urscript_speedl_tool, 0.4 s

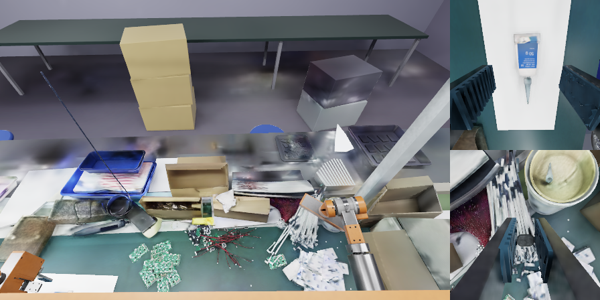R 375 788 400, 31 87 39, 78 0 -62, 16. L -627 854 152, 12 99 0, -4 0 -100, 61. Base. Camera 954, 0 73 69, 100 0 0

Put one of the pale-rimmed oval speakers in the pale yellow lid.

speedl(in_tool([0.162, 0.158, 0.108, -0.13, -0.01, 0.24]), a=5) # right
rq_move(255) # right
speedl(in_tool([0.000, 0.000, 0.000, 0.00, 0.00, 0.00]), a=5) # left
rq_move(77) # left
set_base([0.000, 0.000, 0.000])
